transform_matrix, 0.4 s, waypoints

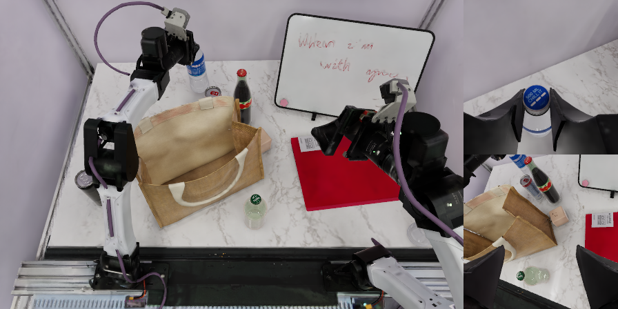R 228 -184 372, 85 41 -33, 25 -86 -45, 85. L 635 157 226, 89 -42 -20, -43 -90 0, 28. Camera -157 -1 970, 48 4 -87, 1 -100 -4
right matrix: 0.465 0.246 0.850 0.228 -0.298 -0.861 0.412 -0.184 0.833 -0.445 -0.327 0.372; gripper: 0.085
left matrix: 0.179 -0.427 0.886 0.635 -0.089 -0.904 -0.417 0.157 0.980 -0.004 -0.200 0.226; gripper: 0.028

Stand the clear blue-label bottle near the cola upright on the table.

right matrix: 0.465 0.246 0.850 0.228 -0.298 -0.861 0.412 -0.184 0.834 -0.445 -0.327 0.372
left matrix: 0.217 -0.419 0.882 0.636 -0.096 -0.908 -0.408 0.161 0.972 0.004 -0.237 0.197; gripper: 0.000
